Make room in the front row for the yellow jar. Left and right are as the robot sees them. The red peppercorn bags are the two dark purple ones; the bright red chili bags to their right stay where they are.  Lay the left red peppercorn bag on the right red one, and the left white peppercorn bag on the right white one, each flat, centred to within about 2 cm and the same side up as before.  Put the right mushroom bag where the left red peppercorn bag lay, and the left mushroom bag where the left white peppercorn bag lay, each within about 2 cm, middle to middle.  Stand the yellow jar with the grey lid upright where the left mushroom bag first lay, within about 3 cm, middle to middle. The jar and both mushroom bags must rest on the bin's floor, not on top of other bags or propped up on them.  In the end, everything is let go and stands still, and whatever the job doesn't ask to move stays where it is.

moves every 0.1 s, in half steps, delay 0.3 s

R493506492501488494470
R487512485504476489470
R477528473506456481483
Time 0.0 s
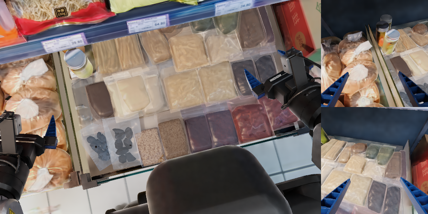C580 R569721324460557571587499550101e601709215 L419723286503557582600502496101e433704171

R469538463507442475500
R466544456509432469500e565456514
R463546451511426468500e566454528
R462548449509424465500
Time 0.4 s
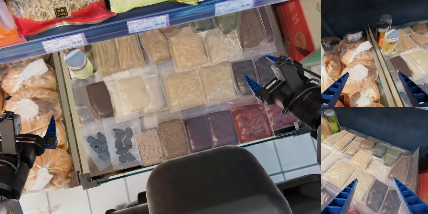C580 R564724320449559563571487569072e606705216 L419723286503557582600502496101e433704171

R462548449509424465500
R459544452511424466500
R459544452511424466500e542456580
R459542454511422466500e537450594
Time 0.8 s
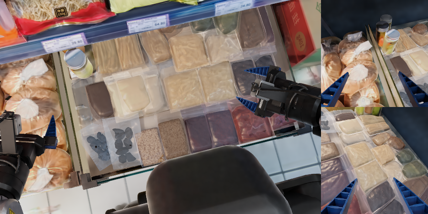C580 R557734310438569536519468593072e617697222 L419723286503557582600502496101e433704171

R461544453511422466500
R460542455513422466500
R459540454513422466500e484476613
R456538456513420466500e468480620
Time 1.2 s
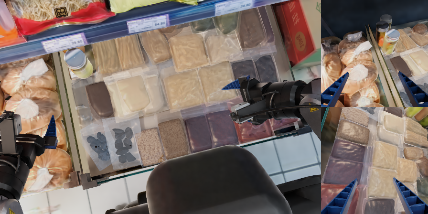C580 R548743299444583509458463583072e624690239 L419723286503557582600502496101e433704171

R460540457513418466500
R458538458513422468500
R456536458512426470500
R462528465512438474500e422468608
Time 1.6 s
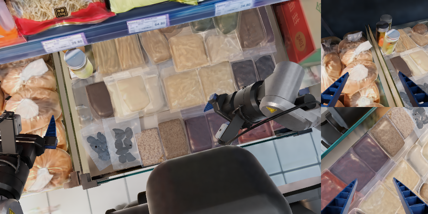C580 R541753289468594491413474542072e619687261 L419723286503557582600502496101e433704171

R474524476511448476500e423460594
R480516488508462483500
R485510493504474489500
R495506497503488495500
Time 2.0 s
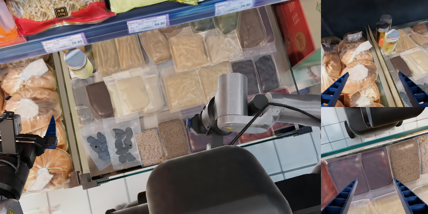C580 R534760281494599489400493494072e604687279 L419723286503557582600502496101e433704171

R498500500
hold
hold
hold
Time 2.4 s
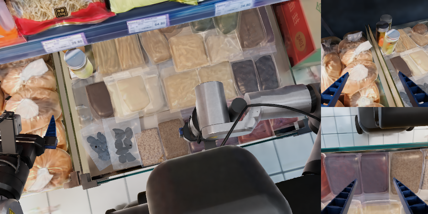C580 R532762279502600491402500479072e595684287 L419723286503557582600502496101e433704171

hold
R502516500500498500500
R502534500500496500500
R503538496
R503532496e493484513
R502524498e492472521
R505514505
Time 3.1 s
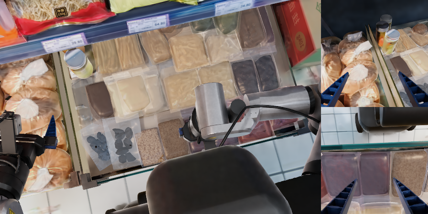C580 R532766280502600492403500477072e595685287 L419723286503557582600502496101e433704171

R502512502
R500514502
R500514500e490478516
R501514496e488474520
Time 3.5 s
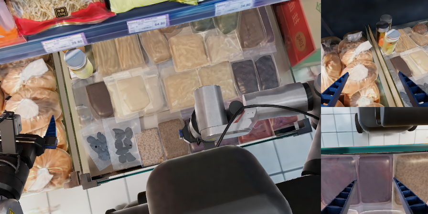C580 R532770279502600492403500477072e594682289 L419723286503557582600502496101e433704171

R503506505
R501502504
hold
hold
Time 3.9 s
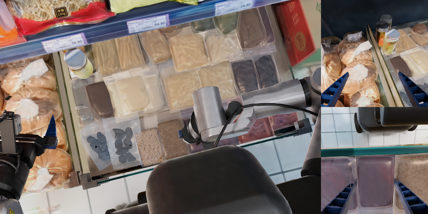C580 R532773279502600491403500477072e592680291 L419723286503557582600502496101e433704171

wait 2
R500500500500500500463
R500500500500500500463
R500500500500500500475
R500500500500500500474
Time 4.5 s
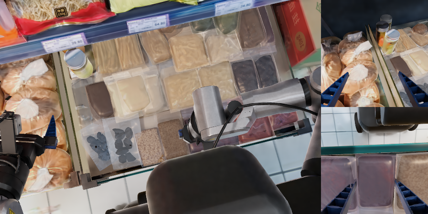C580 R532773279502600492403500477066e592680291 L419723286503557582600502496101e433704171

R500500500500500500474
R500482500
R500464500
R503446507
R508438510e510440519
R539458518e537434508
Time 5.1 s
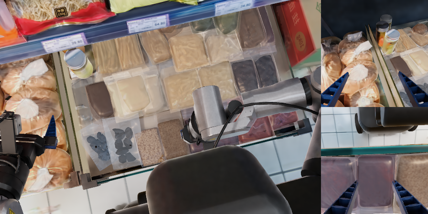C580 R532771279502600491403500477061e592678291 L419723286503557582600502496101e433704171

R570480527502502500490
R585494522
R580500517500506500490
R559510510
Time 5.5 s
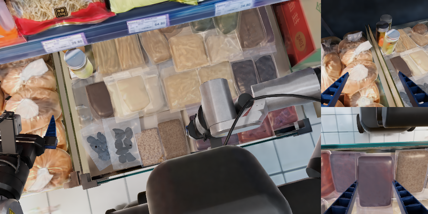C580 R537761282502600491403500477061e597669293 L419723286503557582600502496101e433704171

R540520504
R520526502
R512526501
R503516496
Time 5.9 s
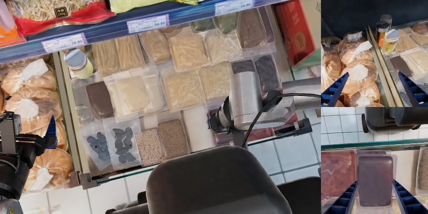C580 R550762285501600492402499479061e609663288 L419723286503557582600502496101e433704171

R501506496
hold
hold
hold
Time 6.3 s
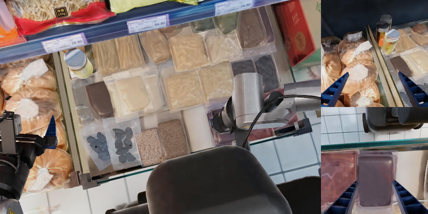C580 R552766285501600492402500480061e610664287 L419723286503557582600502496101e433704171

R500502498500500500518
R500502500500500500518
R500500500500500500513
hold
hold
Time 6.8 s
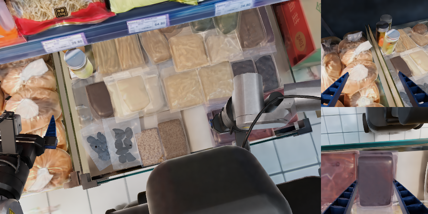C580 R552766285502600492402500480070e610664287 L419723286503557582600502496101e433704171

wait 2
R500482500
R500462500
R483442503
R467430499
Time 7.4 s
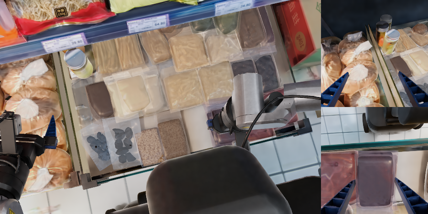C580 R553765285502600491402500480078e609663287 L419723286503557582600502496101e433704171

R422454494
R384484486501498504500
R364496477499496506500
R365498480
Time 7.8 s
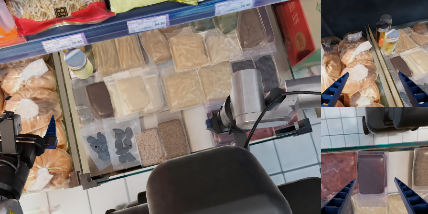C580 R548755284502600491402500481078e607661289 L419723286503557582600502496101e433704171

R363498479501498504500e366516535
R364498477e364502524
R367498480502496502500
R367498480
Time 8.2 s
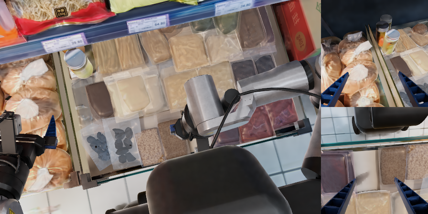C580 R522754279500600490402498481078e585668297 L419723286503557582600502496101e433704171

R374502479502498502500
R377506480501500504500e384490478
R404518482e405488476
R426528491
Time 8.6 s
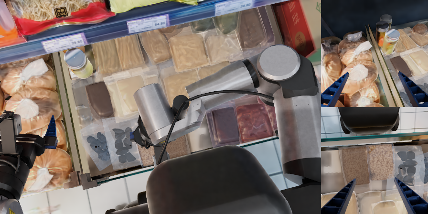C580 R495754275498600490402496479078e558670299 L419723286503557582600502496101e433704171

R455528492
R469522493
R486514497e481494492
R496506499e492490500
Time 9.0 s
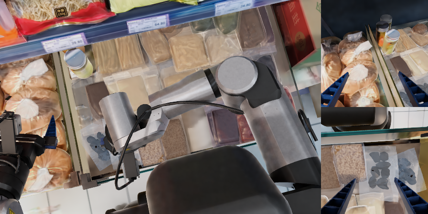C580 R477758271496599490402495479078e541670294 L419723286503557582600502496101e433704171

R499498506
R500498502
hold
hold
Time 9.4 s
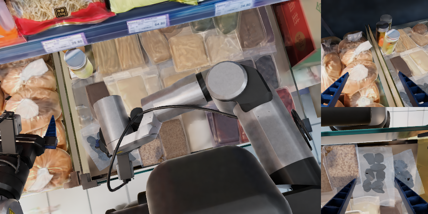C580 R474761270497599490402495480078e537671292 L419723286503557582600502496101e433704171

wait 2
R500516500500502500488
R500530500500504498488
R502538498498502498494
R500536498
R502528498
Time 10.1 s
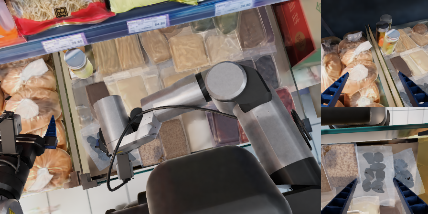C580 R474762271497600491402495480070e537671292 L419723286503557582600502496101e433704171

R503518496
R500514498
R500514498
R500514498
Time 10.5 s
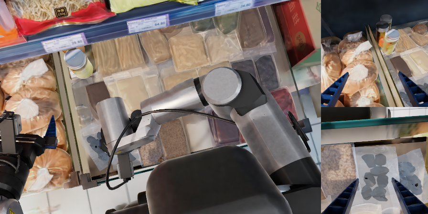C580 R474768271497599490402495481066e536674290 L419723286503557582600502496101e433704171

R500514498
R502514500
R502514500
R504510499
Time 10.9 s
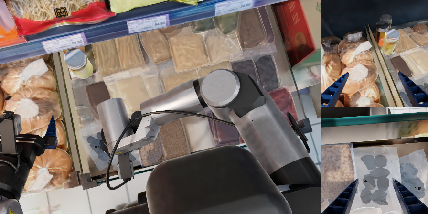C580 R474771270497599490402495481066e536676289 L419723286503557582600502496101e433704171

R502506498
R502504498
hold
hold
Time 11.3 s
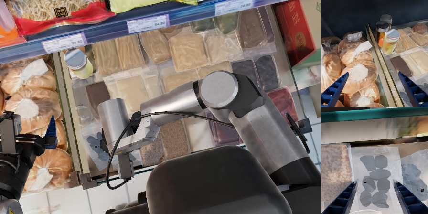C580 R474772271497599490402495481066e535677289 L419723286503557582600502496101e433704171

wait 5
R500500500500500500460
R500500500500500500460
R500498500500500500471
R500498500500500500471
R500500500500500500471
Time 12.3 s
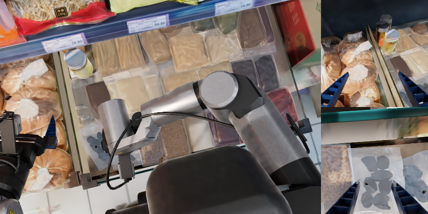C580 R474773270497599490402495481057e536677289 L419723286503557582600502496101e433704171

R500480500
R500462500
R501444504
R509436506
R549456512502498498490
R586478518
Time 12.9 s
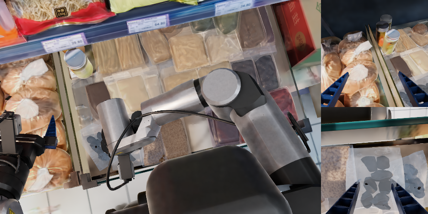C580 R474768270498599490402496481056e537675290 L419723286503557582600502496101e433704171

R620494523503496495490
R632500522501494494490
R637502521499494494490
R637500521499496494490
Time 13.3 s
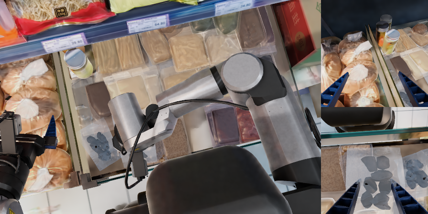C580 R487761273499600491402497479056e547669296 L419723286503557582600502496101e433704171

R623500518501496494490
R609500517501496494490
R583504511
R563510509500498498490
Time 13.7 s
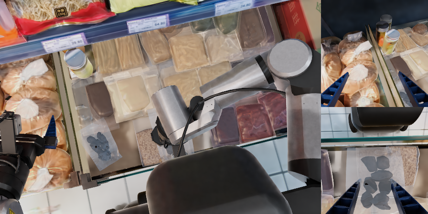C580 R514761277503600492403501475056e568664301 L419723286503557582600502496101e433704171

R538522504
R518530500
R507534497
R502536498
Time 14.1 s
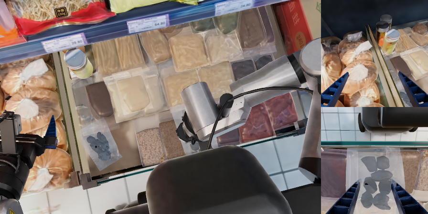C580 R530762280506600493404504473056e582662300 L419723286503557582600502496101e433704171

R500534498
R500532498e504534491
R500518498e506526491
R501506496
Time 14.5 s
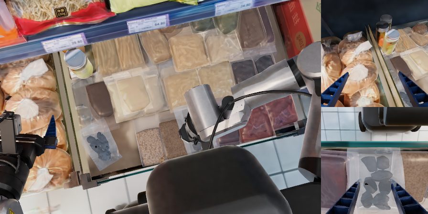C580 R531769280506600493404504473056e582666299 L419723286503557582600502496101e433704171

hold
hold
hold
R500500502500500500514
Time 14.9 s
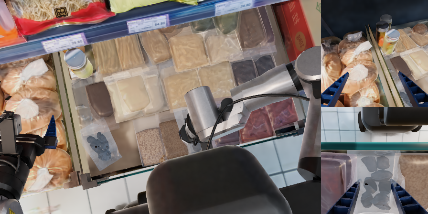C580 R531772280506600493404504473056e583669298 L419723286503557582600502496101e433704171

R500500500500500500512
R500500500500502500509
hold
hold
hold
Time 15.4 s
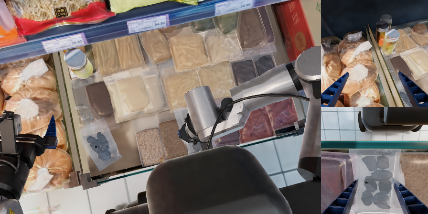C580 R531772280506600493404504473067e583669298 L419723286503557582600502496101e433704171

R500480500
R500460500
R485438501
R476426497
R430450485501498504500
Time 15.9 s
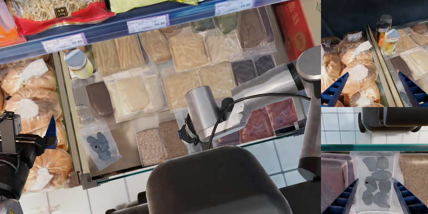C580 R532770279506600492404504473067e583668298 L419723286503557582600502496101e433704171

R391480475
R376496466499500506500
R378500468
R399508473e400508489
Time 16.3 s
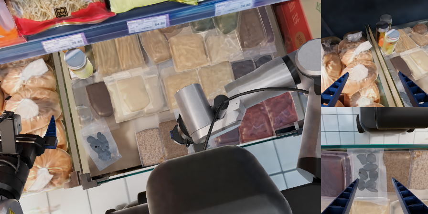C580 R522759277505600492404503474067e577664300 L419723286503557582600502496101e433704171

R417514478e415502486
R447516491
R465514493
R484508497
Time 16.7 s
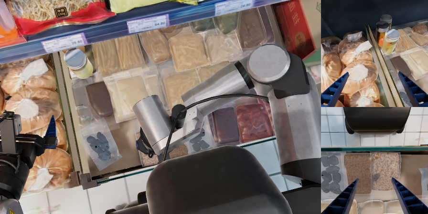C580 R500760270503600491403501474067e556668299 L419723286503557582600502496101e433704171

R494502499e494492501
Re500490502
hold
hold
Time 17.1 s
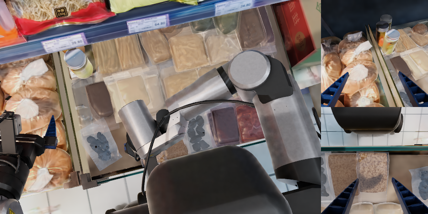C580 R493762269503600492403501474067e548669297 L419723286503557582600502496101e433704171

hold
R504516501500502502509
R508532500500504502509
R510536500500504500505
R506532499
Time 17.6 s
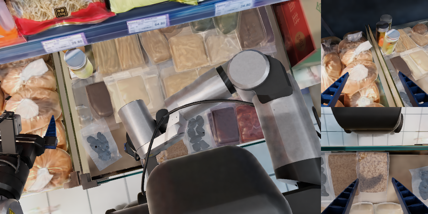C580 R493763269502600492403500474069e548669297 L419723286503557582600502496101e433704171

R502524498
R502518498
R500514498
R500514498
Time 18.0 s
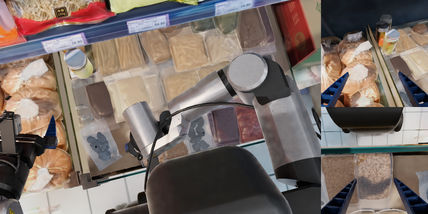C580 R494769269502600492403500476076e549672296 L419723286503557582600502496101e433704171

R500514498
R504516499
R504510499
R502504498
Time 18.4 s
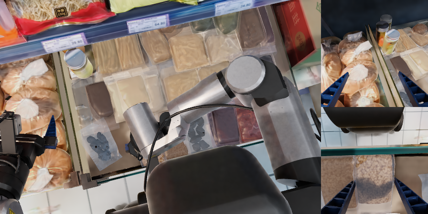C580 R494771269501600492403499476076e549673296 L419723286503557582600502496101e433704171

hold
hold
R500502500500500500460 L500500500500500500460
R500502500500500500460 L500500500500500500460
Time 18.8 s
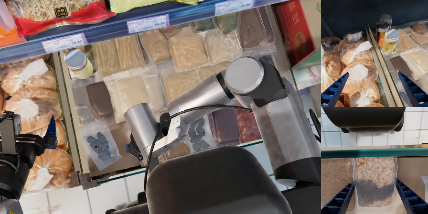C580 R494773269502600492403500476076e549674295 L419723286503557582600502496101e433704171

R500502500500500500469 L500500500500500500472
R502500500500500500471 L500500500500500500491
R502500500500500500471
R500500500500500500471
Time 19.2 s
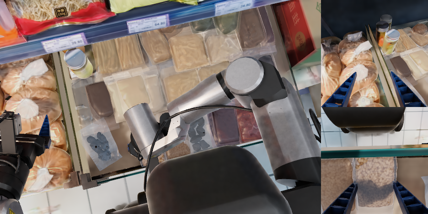C580 R494773269502600492403500476064e549674295 L419723286503557582600502496065e433704171

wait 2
R500484500 L507502497499512506500
R500466502 L511504494498524512500
R505448507 L519510488493544521500
R510440510 L526514483490560529500
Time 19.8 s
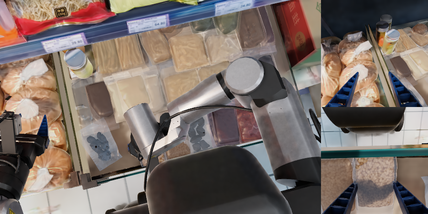C580 R494773269502600492403500476064e549674296 L419723286504557582600502494060e432703171

R539458517 L528516481489568532500
R564480524 L532518482489574534500
R575496524 L535518481488576536500
R570500519498498500490 L537516481488576536500
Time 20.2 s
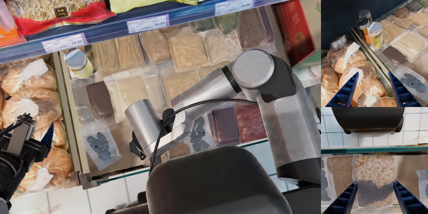C580 R497764270502600491403500476064e553669298 L424725284522564574589518458060e422696172

R549508512 L537514481489576534500
R531518509 L534514483489576534500e430422569
R514522501 L534516483490576537500e434412578
R506522499 L533518478490578539500
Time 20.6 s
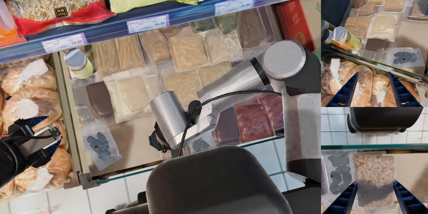C580 R511763274502600491403500475064e565666301 L432729279539577550545531416060e408685181

R500512500 L535516479488578536500
L534512483490578537500e483464609
L533512487490576537500e493474609
L532512484490574537500
